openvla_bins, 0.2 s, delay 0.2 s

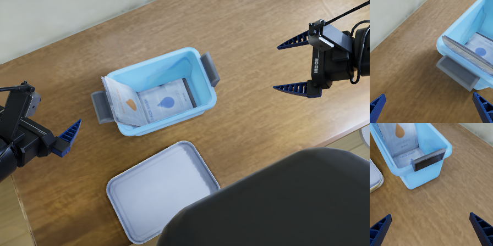R 211 -122 710, -76 5 65, 16 -95 26, 92. L -267 -21 674, 34 -50 80, 88 46 -8, 96. Camera 853, 0 -27 -96

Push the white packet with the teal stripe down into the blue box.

119 125 129 129 127 118 231 132 126 129 127 133 143 230
